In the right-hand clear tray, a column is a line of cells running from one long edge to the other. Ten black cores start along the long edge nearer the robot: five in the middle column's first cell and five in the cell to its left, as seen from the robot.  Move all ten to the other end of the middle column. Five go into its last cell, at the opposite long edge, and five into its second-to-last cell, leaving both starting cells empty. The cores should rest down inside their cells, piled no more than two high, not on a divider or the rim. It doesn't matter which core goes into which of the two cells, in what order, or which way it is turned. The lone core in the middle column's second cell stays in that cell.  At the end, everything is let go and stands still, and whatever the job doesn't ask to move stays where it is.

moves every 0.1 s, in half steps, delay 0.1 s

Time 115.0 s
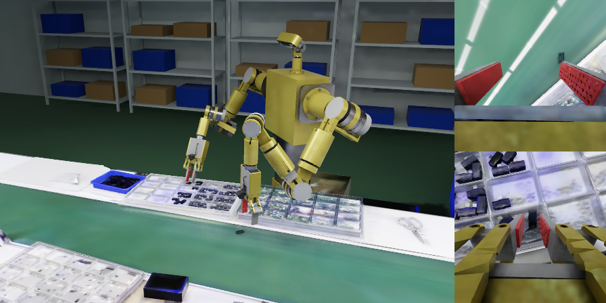C520 R449714720477587456412500547024e479669827 L517696592500600501465499594084e563667597

R500502500500500500486
R500500500500500500491
hold
hold
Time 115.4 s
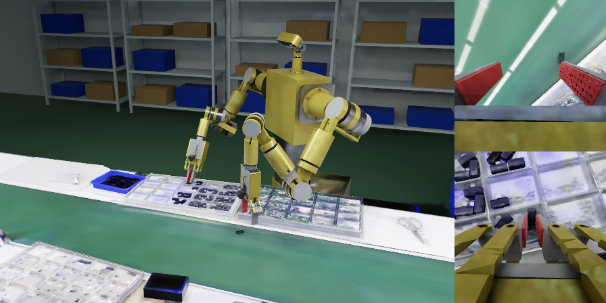C520 R449714720477587456412500547013e479669827 L517696592500600501465499594084e563667597

hold
R500490500
R500480500
R501442498
R501408498
R497442497
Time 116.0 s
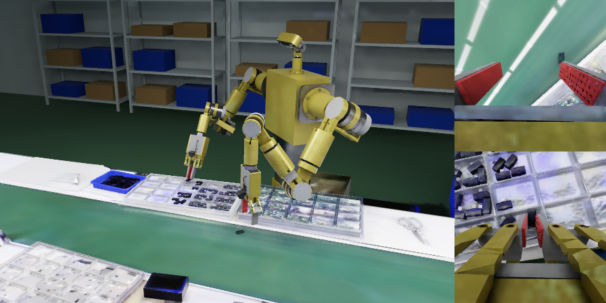C520 R450707721477587457412500547013e477667825 L517696592500600501465499594084e563667597

R495484496e501500492
Re506508496
hold
hold
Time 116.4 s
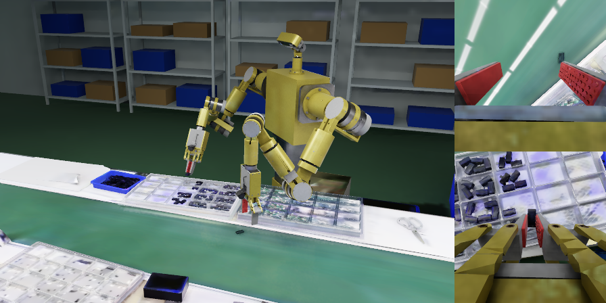C520 R449701720477587456412500547013e475665822 L517696592500600501465499594084e563667597

hold
R497504492500504500500e502502490
R489516472501514498500e508506462
R486528447502526494500e514510428
R487532427502536494500e523508402
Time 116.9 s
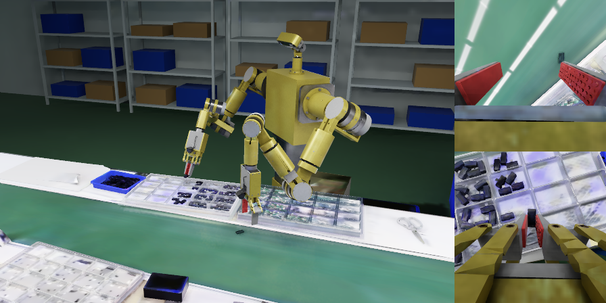C520 R447704716474587459416501554013e476666816 L517696592500600501465499594084e563667597

R492532415501540496500e533502386
R503522409501540498500e540496378
R507510415501538503500e542486383
R514496420500532504500e542480396
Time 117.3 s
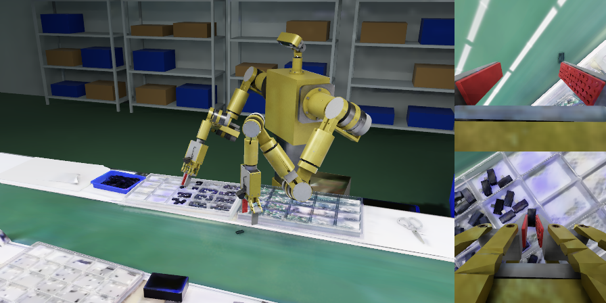C520 R445710699464588469437501577013e483666794 L517696592500600501465499594084e563667597

R515490439500524504500e535480419
R509492465499514504500e522486455
R506494483e508496484
hold
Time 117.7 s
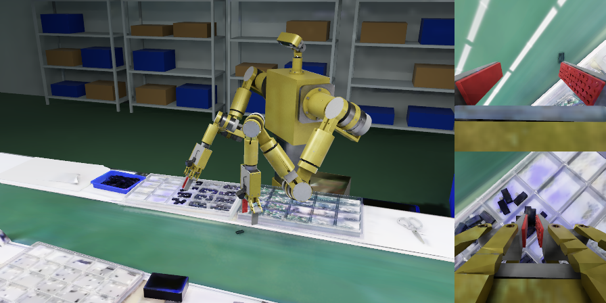C520 R447708688457587475450500586013e489663779 L517696592500600501465499594084e563667597

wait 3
R499506502
R499514502
R499510502
R499510502
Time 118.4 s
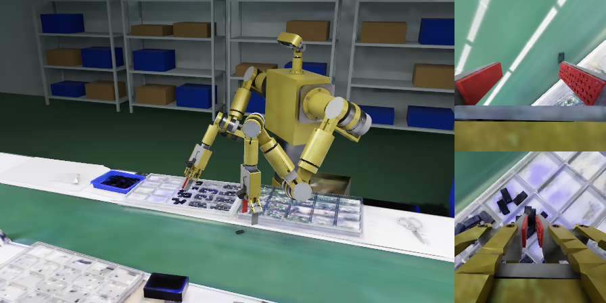C520 R447709688457587475450500586013e490663779 L517696592500600501465499594084e563667597

R500514500
R500510500e516510498
R500506500e517510496
R503506499
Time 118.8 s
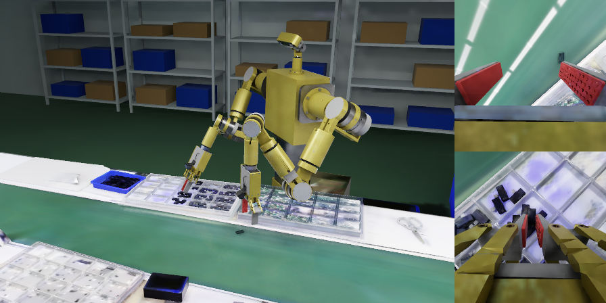C520 R447712689456587475450499587013e491665780 L517696592500600501465499594084e563667597

R502504501500500500508
R500500500500500500508
R500500500500500500507
hold
